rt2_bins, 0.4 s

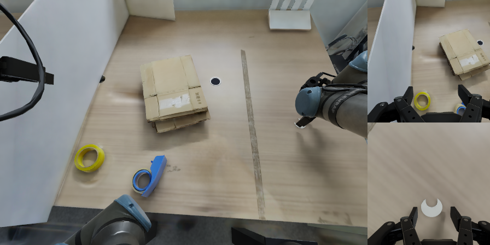R 509 -432 29, 0 0 -100, 69 -72 0, 65. L 373 361 414, 48 1 -88, -2 -100 -2, 88. Camera 155 15 677, 44 7 -89, 7 -100 -5

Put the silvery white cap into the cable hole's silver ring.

0 127 129 124 128 128 130 104 128 128 128 128 128 128 0
